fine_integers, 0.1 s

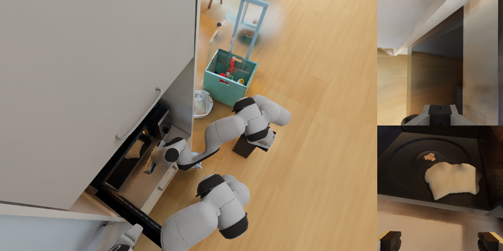R 460 299 584, 55 10 -83, 18 -98 1, 77. L 246 653 726, 0 -56 -83, -1 -83 56, 0. Camera 74 488 1789, 23 -36 -90, -85 -53 0
45959,29866,58441,-29453,-2720,-9076,7713,24611,65342,72645,25499,-135,90,0

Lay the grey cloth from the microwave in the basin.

52068,31538,56533,-28897,-2628,-10296,7793,24609,65340,72642,25501,-130,87,0
